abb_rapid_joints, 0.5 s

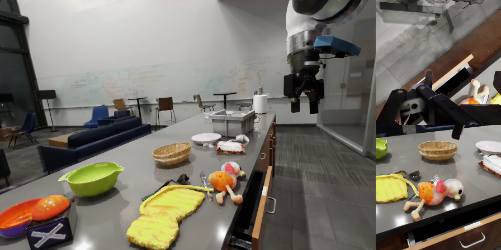R joints 4 -33 -1 -136 11 92 0, 318 68 304, -20 17 -97, -2 98 18, 80. Camera -25 573 404, 90 -37 -21, -39 -92 -8
MoveAbsJ [4.0,-33.1,-0.6,-136.4,10.6,91.6,-0.3], vmax, fine, tool0;
g_MoveTo 80.4;

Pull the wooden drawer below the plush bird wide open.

MoveAbsJ [-0.8,-32.5,-5.9,-149.4,16.6,109.2,0.4], vmax, fine, tool0;
g_MoveTo 66.2;
